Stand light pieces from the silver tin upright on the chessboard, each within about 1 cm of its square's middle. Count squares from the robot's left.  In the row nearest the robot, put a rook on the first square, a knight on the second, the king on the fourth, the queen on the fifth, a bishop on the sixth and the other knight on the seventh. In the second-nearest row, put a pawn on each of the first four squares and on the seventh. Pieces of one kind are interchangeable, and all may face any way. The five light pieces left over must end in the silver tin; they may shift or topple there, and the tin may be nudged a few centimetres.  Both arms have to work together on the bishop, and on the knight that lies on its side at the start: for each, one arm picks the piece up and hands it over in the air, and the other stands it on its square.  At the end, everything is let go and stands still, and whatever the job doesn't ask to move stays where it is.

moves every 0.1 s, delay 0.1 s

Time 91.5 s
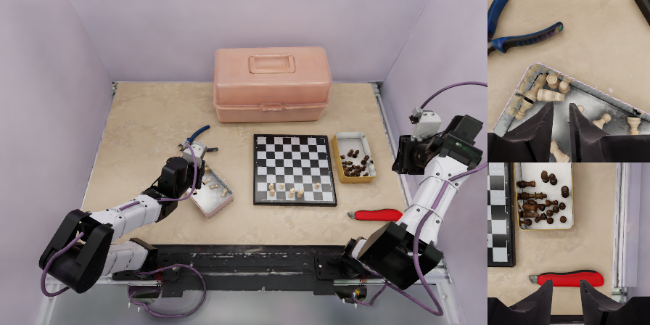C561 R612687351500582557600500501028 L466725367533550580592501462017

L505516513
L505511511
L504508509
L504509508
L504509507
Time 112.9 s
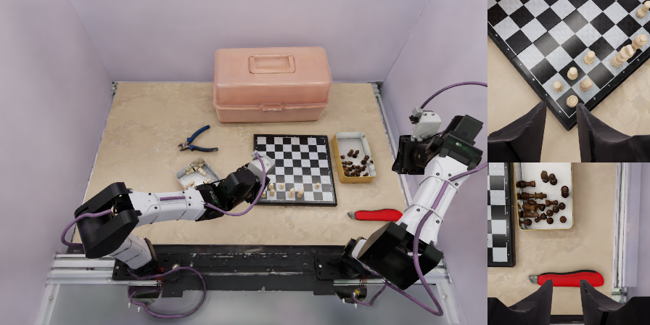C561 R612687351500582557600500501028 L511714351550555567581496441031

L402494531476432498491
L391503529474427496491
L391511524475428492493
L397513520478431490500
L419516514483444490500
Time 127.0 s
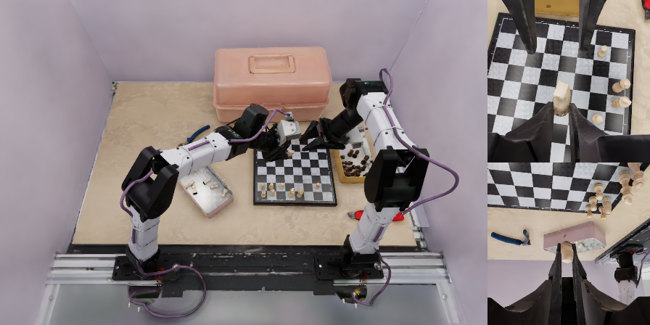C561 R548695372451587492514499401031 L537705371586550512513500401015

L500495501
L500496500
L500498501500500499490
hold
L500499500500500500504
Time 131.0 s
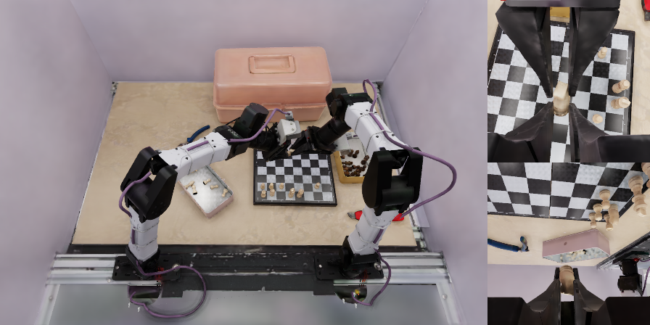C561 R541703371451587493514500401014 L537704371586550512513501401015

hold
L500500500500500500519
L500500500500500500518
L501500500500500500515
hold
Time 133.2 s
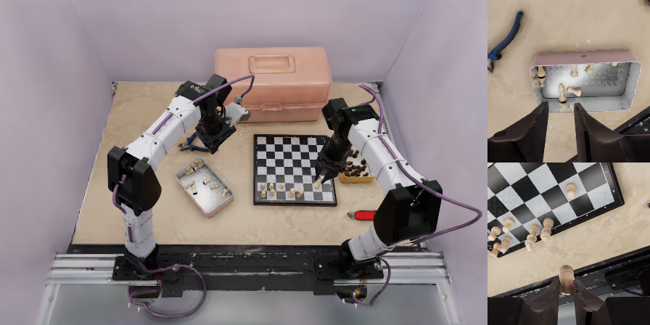C561 R561704347498600502590503456014 L473703371512599511563501422027

R514559519510483492490 L458566473486495516500
R507551524508491495490 L479546484492498509500
R504545524507495497490 L488529493496499506500
R503535521506497497490 L491515498498499504500
R503527517504498497490 L490513496497499505500
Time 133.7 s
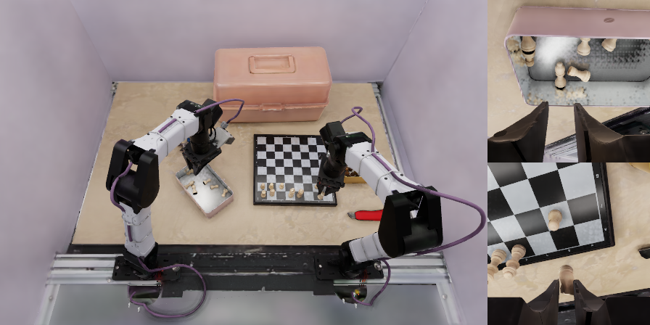C561 R565722346502600510596501473014 L461720364498600497568499426027

R503517515504498497490 L489512492495499505500
R504511512502499497490 L488512490494499505500
R504510509501499497490 L489511490494499505500
R505509506500499496490 L492509492495499504500
R505509505499499496490 L495507494496500503500
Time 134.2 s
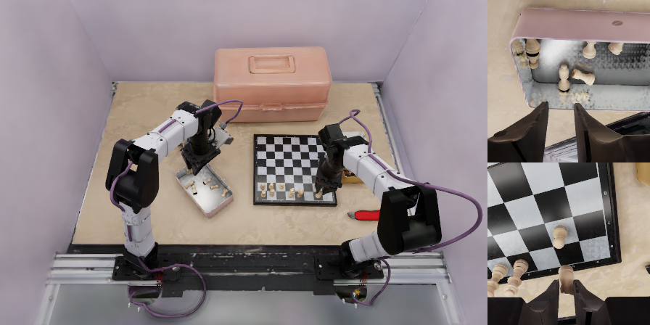C561 R565726349501599514597502474014 L459722364496600498568501427027

R505509505499499496490 L497505495497500502500
R504508504499499497490 L498504495497500502500
R503505503 L499502497
R502502502
hold
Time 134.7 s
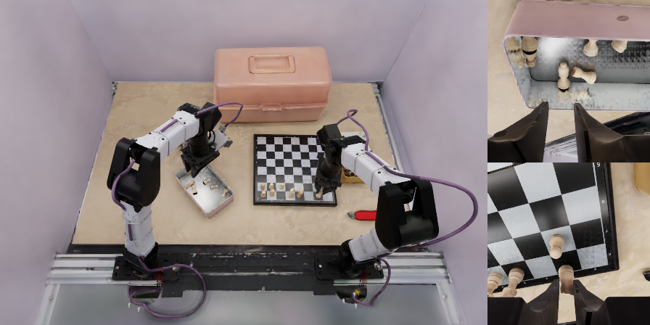C561 R566728350504599513597499475014 L459723363494600494568500427027

hold
L501499501
L501499501
L501499501
L501499501
L501499501
L501499501
L501499501
R500501500 L500502500
R500503500 L499505499
R500505500 L497512497500502500500
R500507501 L494519495
R499505502 L492525494
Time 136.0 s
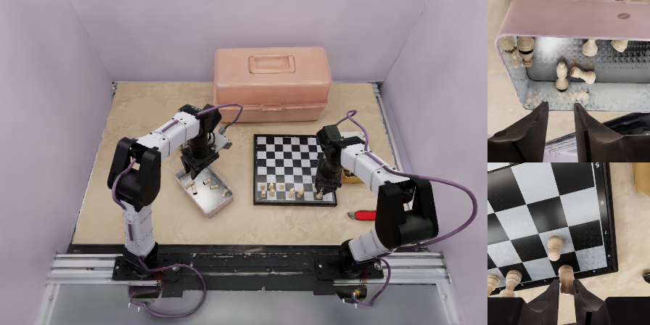C561 R566729349505599512597499475014 L458726361493599492568499427027

R499502503 L491528495502502499500
R499500503 L490526498504502498500
R499500503 L491523501505502498500
R499500503501500500520 L494516505506502497500
R499500502501500500520 L497510507507502497500
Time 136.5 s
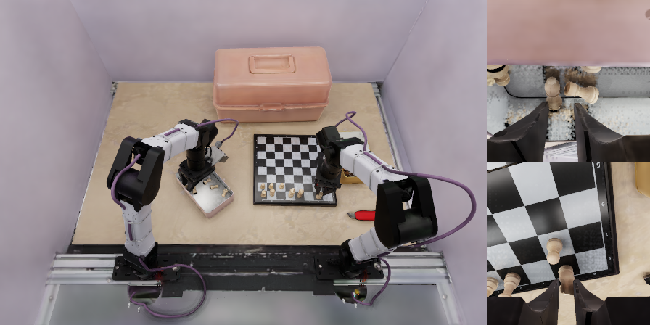C561 R566730350505599512597499475015 L453737356491599488568498427027

R499491502501500500518 L499503508506502497500
R500481502 L500499508505502497500
R500459501 L500499507504502498500
R499438503 L499499507504502498500
R501423506503498500500 L499499506504502498500
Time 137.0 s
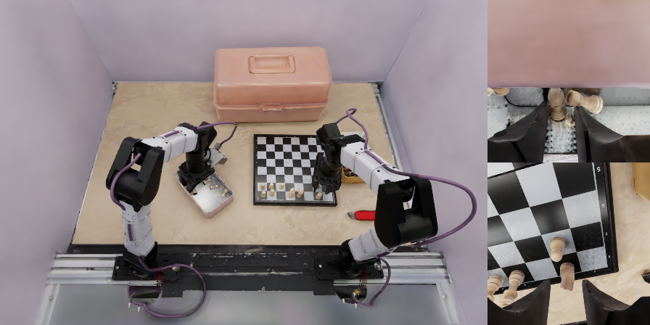C561 R566723352504599513597499476033 L453739356492599490568498427027

R504417506504495499500 L499499506504502498500
R509429514508488497500 L500498506504501498500
R513442521510481496500 L500498505503501499500
R515465523511480495500 L501498504
R513480525511480496500 L501498502
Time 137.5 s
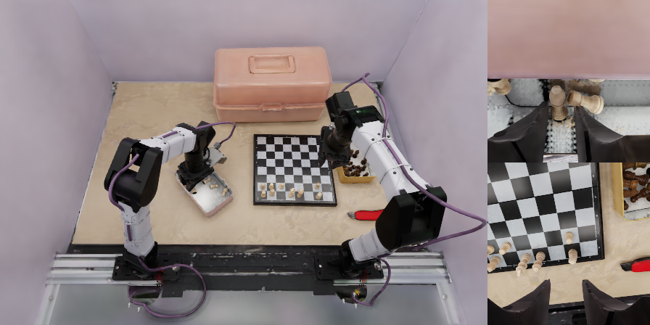C561 R567698362502596528599502488033 L453739357493599492567499426027

R508494517507485497500
R503498514505490498500
R499499510504494500500
R497500507503497501500
R497500505502498501500
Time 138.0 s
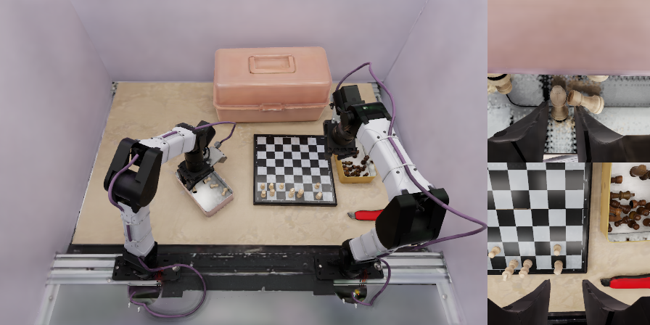C561 R569698365502595532600498500033 L453738358493600493567500426027

R497501504
R498501503
R498501503
R498501503
R497500503
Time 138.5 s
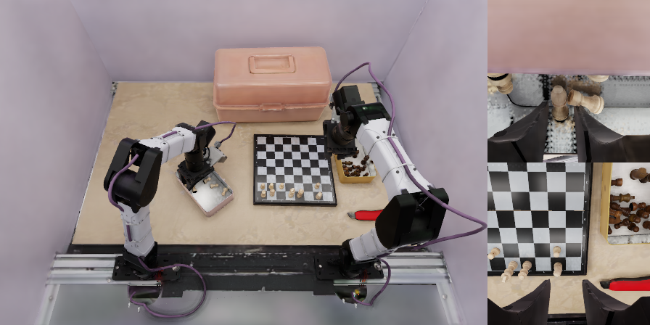C561 R569698366502595532600498500033 L453738358493600494567500426027

R497500503
R497500502
R498500501
hold
hold
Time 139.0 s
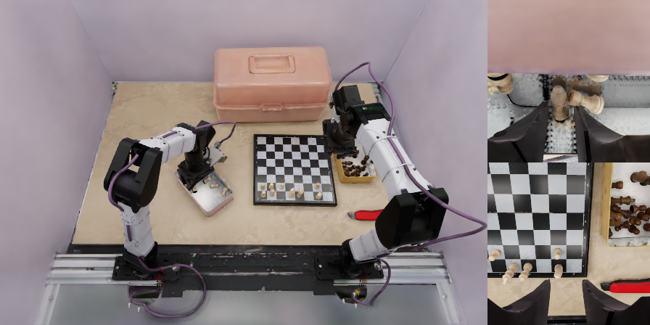C561 R569698367501594533600499501033 L453738358493600494567500426027

hold
hold
L500500500500499500483
L500500500500499500483
L500500500500500500487
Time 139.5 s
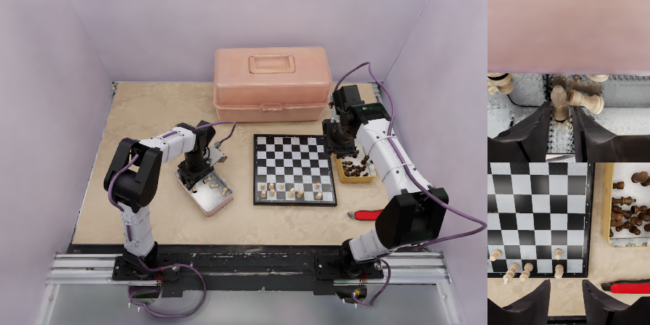C561 R569698367501594533600499501033 L453738358493600494567500426015

L500500500500500500494
L500500500500500500494
L500500500500500500495
L502494501500500500504
L503489501
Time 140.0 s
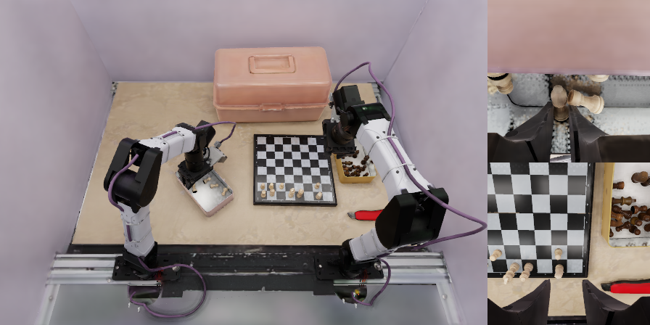C561 R569698367501594533600499501033 L453738358493600494567500426015

L507475504
L511462507
L516449509
L517442507
L524439503500501498500
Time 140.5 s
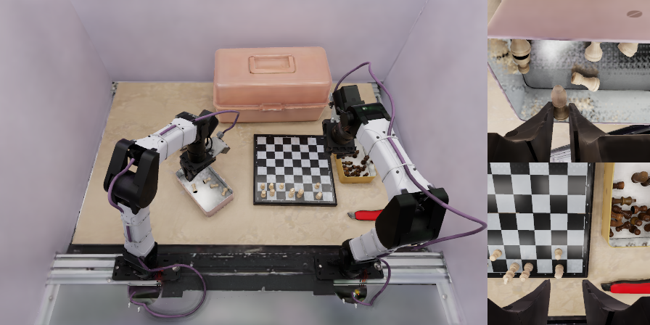C561 R569698367501594533600499501033 L458724363495600498566502425015

L529440500500503496500
R498494501497505500512 L550449498505509488500
R495489501494510500512 L568456499509513482500
R488481502486524502508 L591464499514519471500
R481476501480536504500 L607464503519523461500
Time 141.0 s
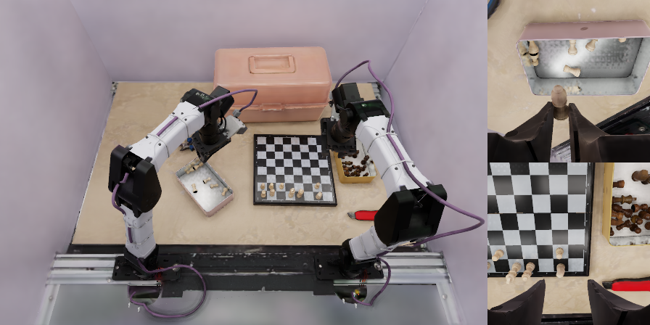C561 R568697368501595530600500497043 L473705366505600508559504419015

R473476497477549512500 L620461509521526451500
R470480490475559518500 L629457516523528445500
R466486484473565527484 L626468517520529445500
R462488486473568534484 L622479517517529447500
R462487490470566536489 L602501514513525455500
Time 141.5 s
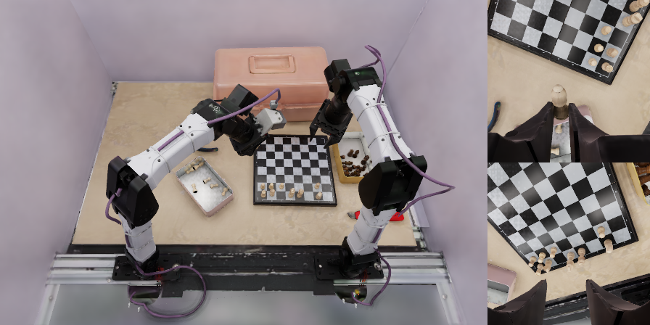C561 R557690373490599509577513438029 L515693367561577520532499405015

R460484494468562537500 L587516514511521461500
R463492495468551532500 L562531511507516473500
R467502495470542527500 L543536508505511481500
R477510495477529518500 L529521506504507487500
R484512498485519512500 L522506504504505489500
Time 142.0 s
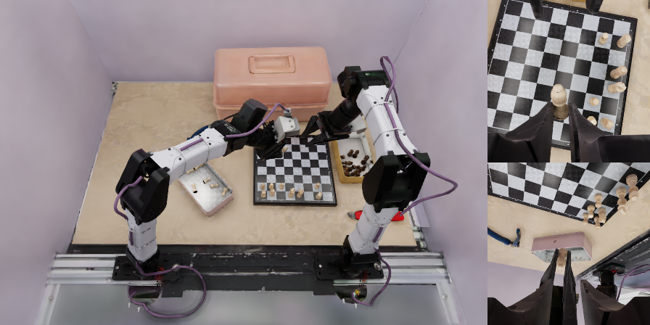C561 R547690371459591494524504403029 L533703370581556514518499402015

R490505502493511507500 L518499503503505491500
R493500502497507505500 L515503501502505493500
R495496501498505503500 L513506499500504495500
R496497498498504503500 L511508499500504496500
R497496497498503502500 L510509499500503497500
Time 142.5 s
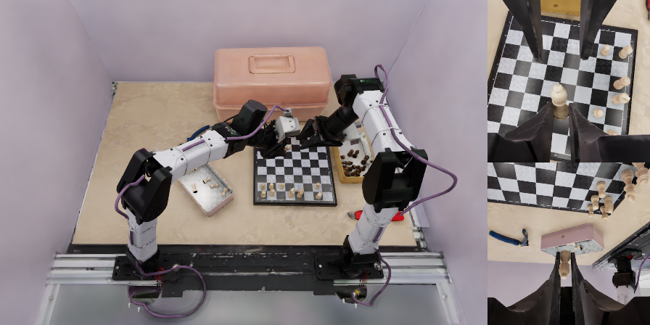C561 R545693372455589493517502401029 L535701371585551515516502401015

R497496496497503502500 L507509499499503498500
R497494496498502502500 L504505500
R498494496498503502500 L502499501
R498494496498502502500 L500496501
R499495496 L499496501
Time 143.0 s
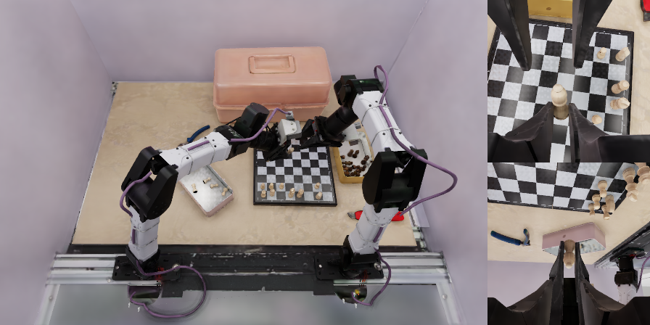C561 R545693373453588493515501401029 L538703371586549511513500401015

R499496496 L499497501
R500496496 L498498501
R500497496 L499498501
R500497496 L499498501
R500497498 L499498501
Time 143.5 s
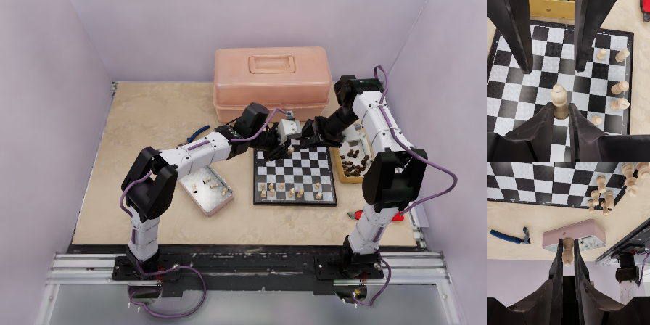C561 R544693372452588493515499401029 L538703371586549511513500401015

R500499499 L499498501
L499498501
L499498500
L499498500
hold
R499504501 L500498500
R499507502
R496513502
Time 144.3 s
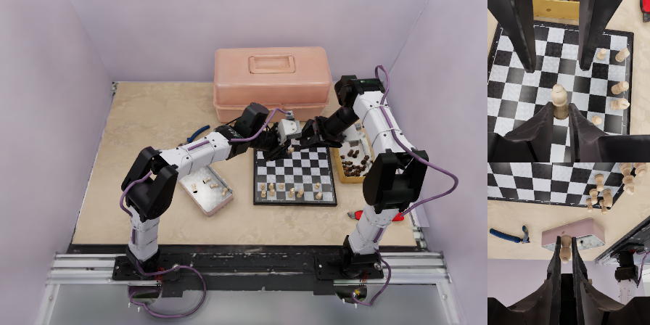C561 R544693371452588492515499401029 L538703371586549511513500401015

R494516504500501500500 L499498501
R494515505 L500498501
R492513506 L500497501
R491511506503500500500 L500497501
R491511505503500500500 L500497501
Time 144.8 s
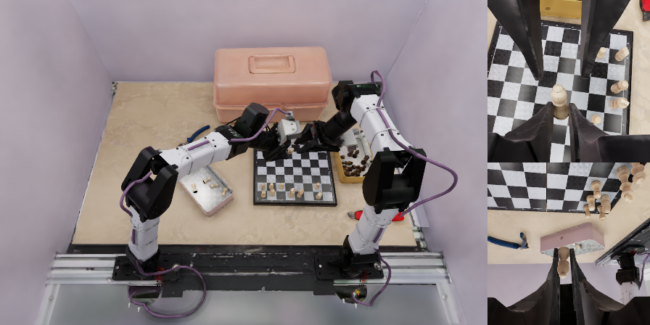C561 R544697371453588490513496401029 L537704370586550511513500401015

R491510505503500500500 L500497501
R493507505503500500500 L501497501
R493506505504500500500 L500497501
R493506504504499500500 L500497501
R493505503503499500500 L500497501
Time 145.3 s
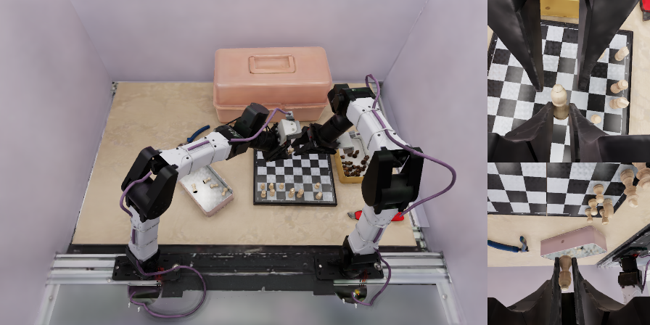C561 R542701371453588490513496401029 L537704370586550511513500401015

R494503504503499500500 L501497501
R496501504503499500500 L501497501
R497501504503499500500 L501497501
R497501504503499500500
R497501504503499500500
